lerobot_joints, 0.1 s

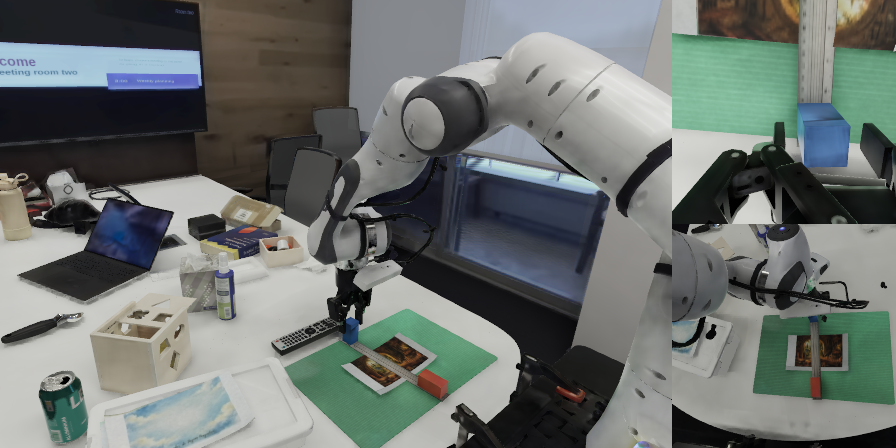R joints 8 60 -15 -93 24 146 -26, 633 -73 54, -7 -1 -100, -7 100 0, 58. Camera -35 570 662, 71 -62 -34, -65 -76 2
{"j1.pos": 7.9, "j2.pos": 60.2, "j3.pos": -14.9, "j4.pos": -92.8, "j5.pos": 23.5, "j6.pos": 146.0, "j7.pos": -25.6, "grip.pos": 66}

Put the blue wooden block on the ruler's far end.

{"j1.pos": 10.1, "j2.pos": 51.6, "j3.pos": -17.2, "j4.pos": -99.7, "j5.pos": 22.8, "j6.pos": 143.8, "j7.pos": -25.7, "grip.pos": 66}
